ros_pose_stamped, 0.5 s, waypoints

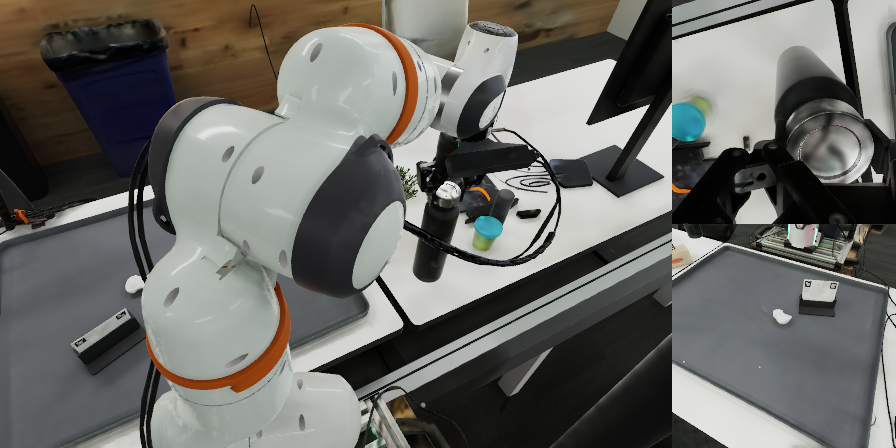R 271 -486 290, 0 0 -100, 26 97 0, 57. Camera -203 -9 892, 61 -30 -73, -44 -90 0
pose: {position: {x: 0.2711, y: -0.4857, z: 0.2903}, orientation: {x: 0.130, y: 0.991, z: -0.001, w: 0.001}}
gripper: {position: 0.0568}

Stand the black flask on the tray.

pose: {position: {x: 0.3538, y: -0.3273, z: 0.3110}, orientation: {x: 0.021, y: 1.000, z: 0.001, w: -0.001}}
gripper: {position: 0.0169}
